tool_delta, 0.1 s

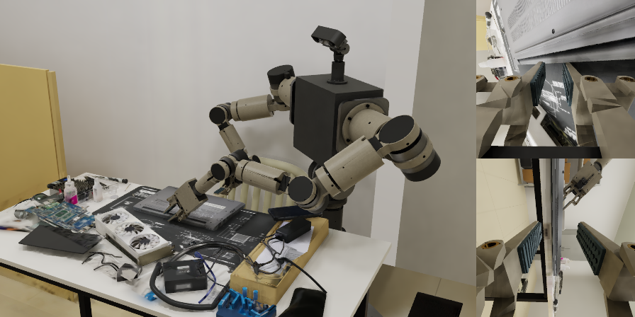R -78 817 1925, -48 0 -88, 0 -100 0, 40. L -226 800 1652, -56 68 47, 52 73 -45, 20. Camera 831, 0 34 94, 100 0 0

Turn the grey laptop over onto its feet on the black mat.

R500500500500500500501 L509498501497500500499
